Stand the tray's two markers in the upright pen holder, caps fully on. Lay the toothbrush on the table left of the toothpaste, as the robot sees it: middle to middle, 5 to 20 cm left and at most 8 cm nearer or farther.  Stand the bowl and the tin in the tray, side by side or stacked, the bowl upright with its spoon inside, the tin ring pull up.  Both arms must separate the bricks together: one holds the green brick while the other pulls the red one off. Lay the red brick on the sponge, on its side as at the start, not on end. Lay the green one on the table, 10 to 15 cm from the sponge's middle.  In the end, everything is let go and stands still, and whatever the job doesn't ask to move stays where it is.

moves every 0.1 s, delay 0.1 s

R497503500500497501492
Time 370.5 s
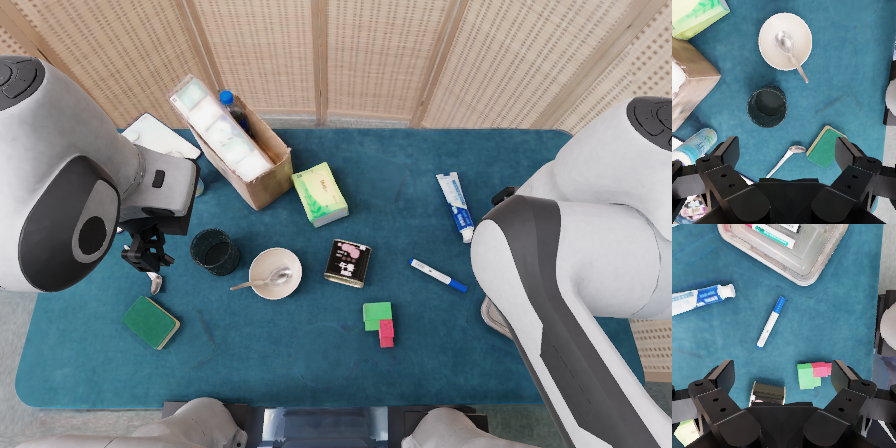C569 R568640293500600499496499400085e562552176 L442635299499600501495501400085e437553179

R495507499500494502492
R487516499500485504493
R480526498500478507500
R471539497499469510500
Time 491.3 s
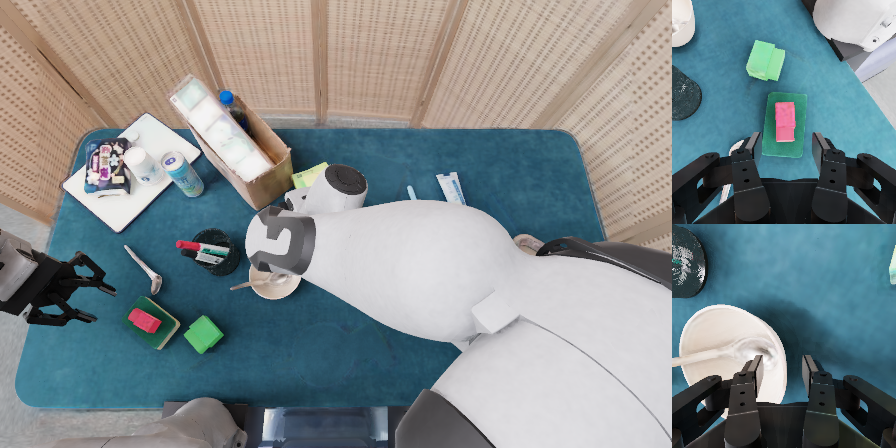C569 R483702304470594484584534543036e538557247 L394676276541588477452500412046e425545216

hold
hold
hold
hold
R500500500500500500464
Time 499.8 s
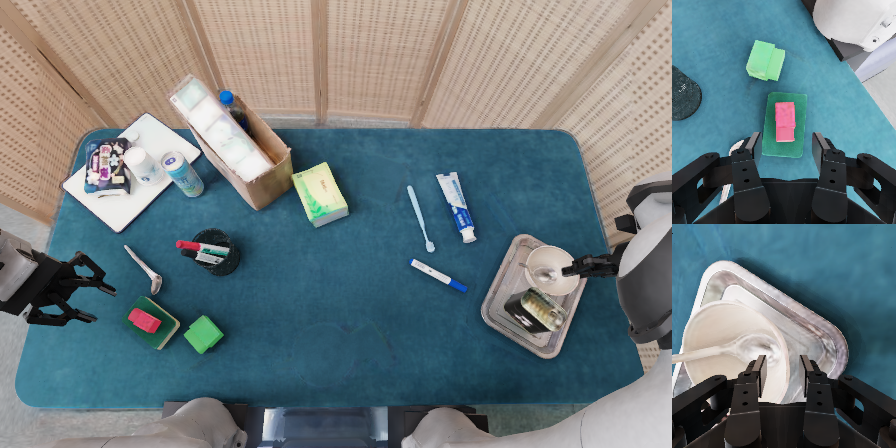C569 R642701300466594502594534495030e585562257 L394676276541588477452500412046e425545216

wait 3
R504491500
R507481500
R510467500
R511455500
R508453500
R507456501
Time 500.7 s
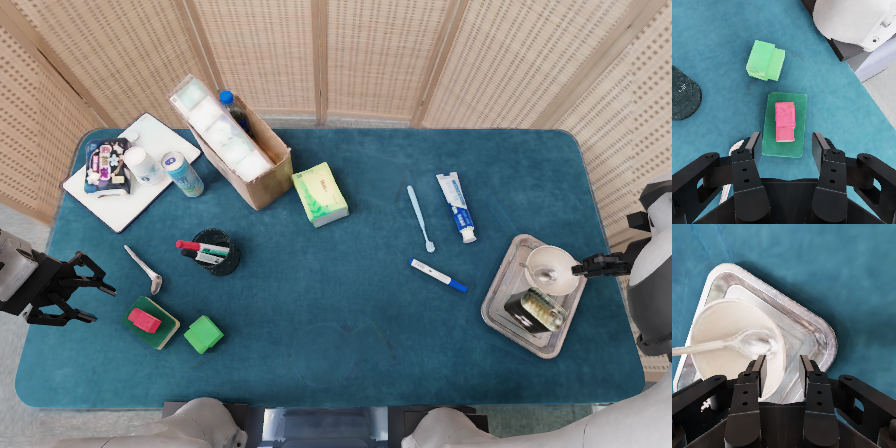C569 R644696299467594502594533496030e585559254 L394676276541588477452500412046e425545216

R505466500
R504475500497500502500
R503484499497500501500
R503488499496500501500
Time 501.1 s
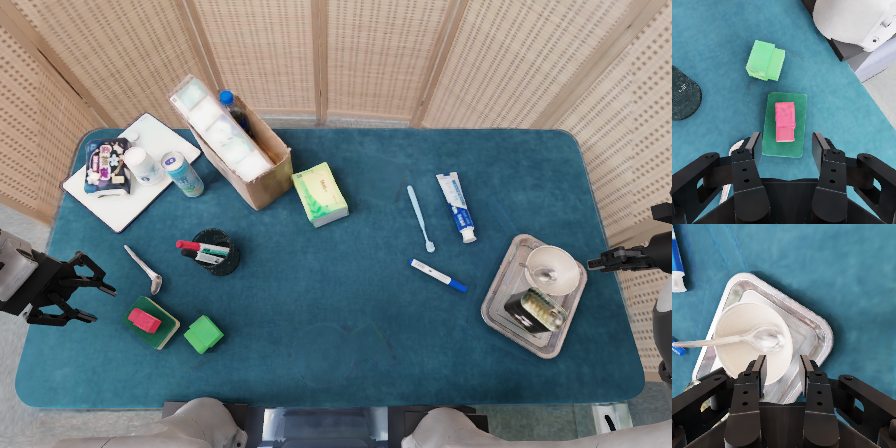C569 R646684300467594505594534496030e583555247 L394676276541588477452500412046e425545216

R502492499496500501500
R502494499496500501500
R502494499497500501500
R502495499497500501500
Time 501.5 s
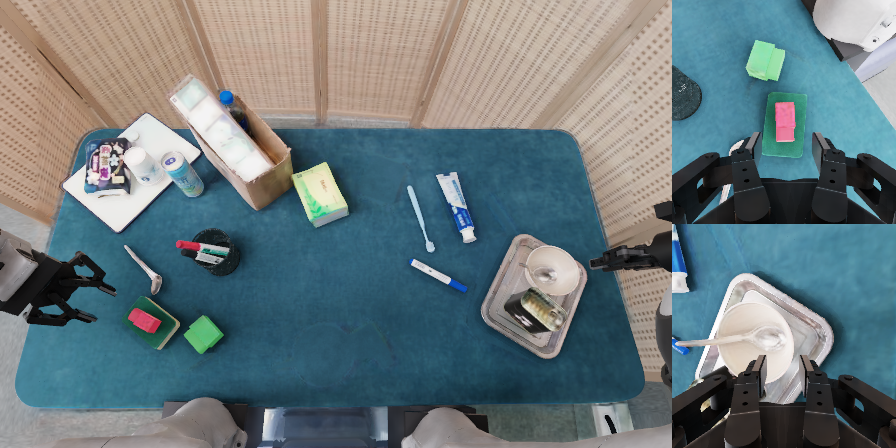C569 R646683300466594504594534496030e583555246 L394676276541588477452500412046e425545216

R502495499497500501500
R502495499497500501500
R503495500
R503497500
R502499500
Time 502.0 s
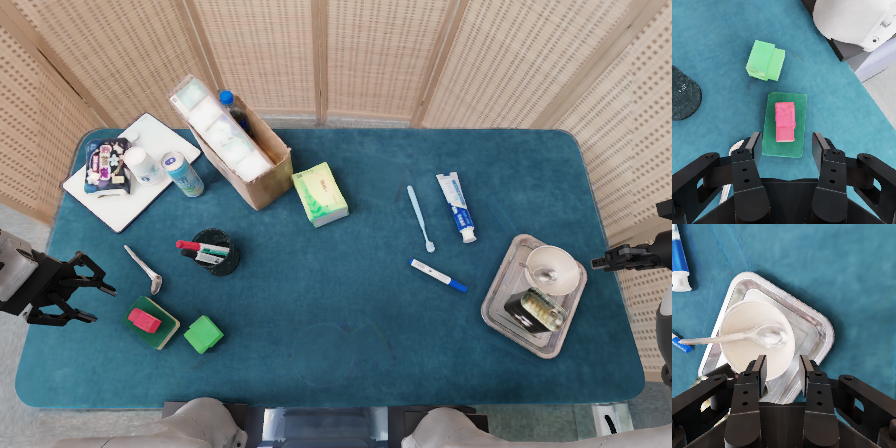C569 R646682300466594503594534495030e583555246 L394676276541588477452500412046e425545216

hold
R500502499
R500502499
R501502500
R501502500
R501502500
R501502500
R501502500
R501502500
R501502500
R501502500
R501502500
hold
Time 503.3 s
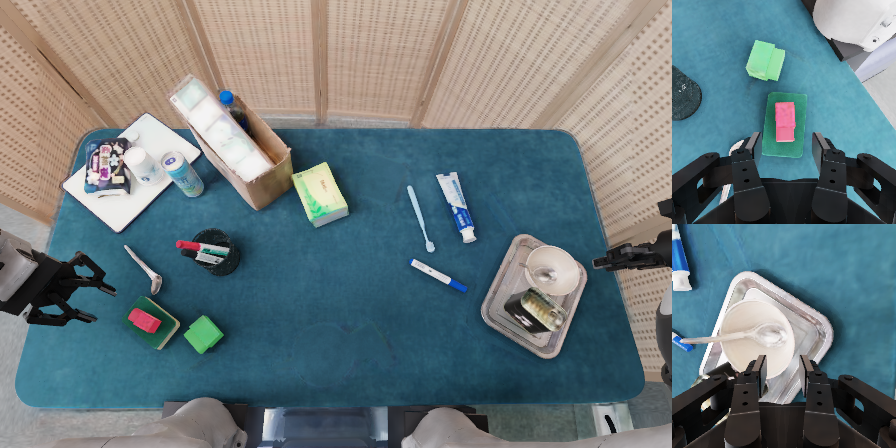C569 R646682300466594502594534495030e583555246 L394676276541588477452500412046e425545216

hold
hold
hold
hold
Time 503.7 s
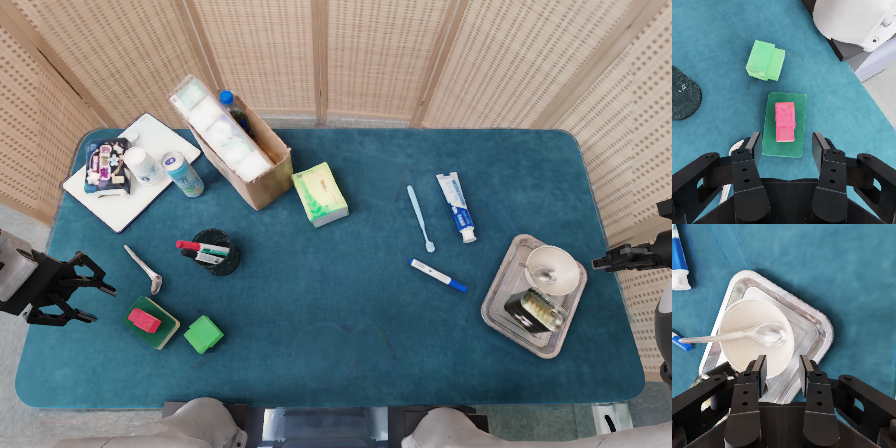C569 R646682299466594501594535495030e584555247 L394676276541588477452500412046e425545216

hold
hold
hold
hold
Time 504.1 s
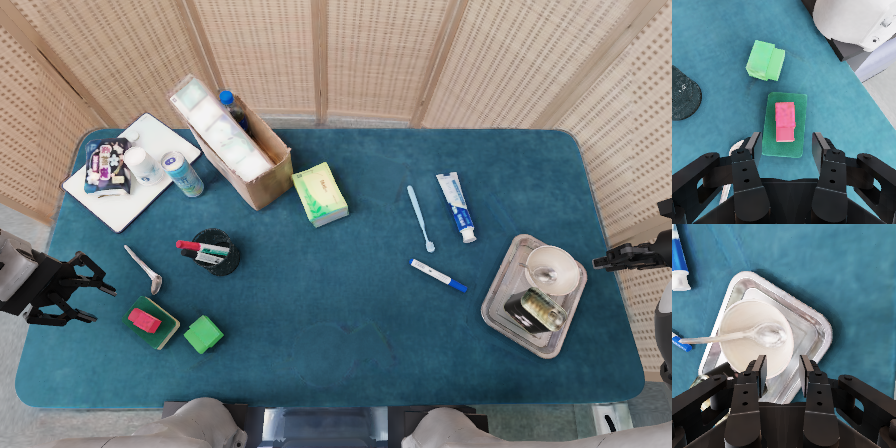C569 R646682300466594502594534495030e584555247 L394676276541588477452500412046e425545216

hold
hold
hold
hold
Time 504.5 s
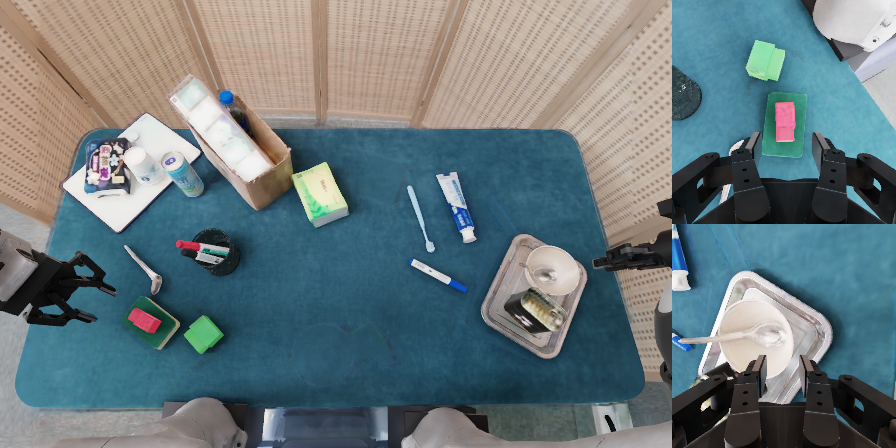C569 R646682300466594502594534495030e584555247 L394676276541588477452500412046e425545216

hold
hold
hold
hold
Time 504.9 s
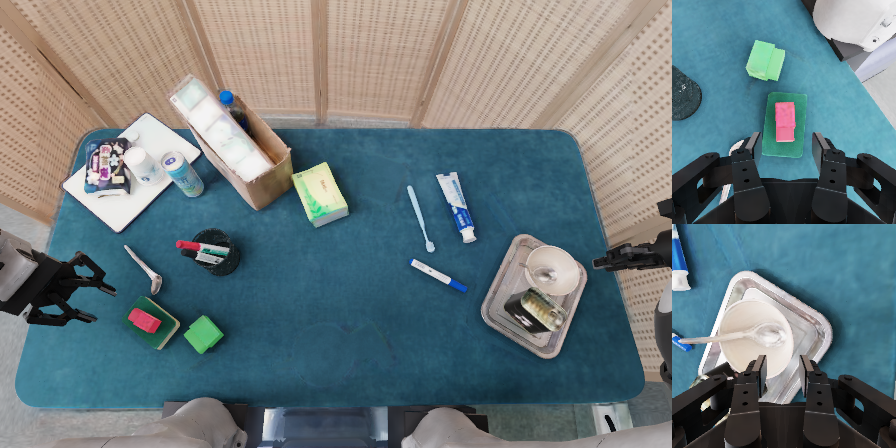C569 R646682300466594502594534495030e584555247 L394676276541588477452500412046e425545216

done
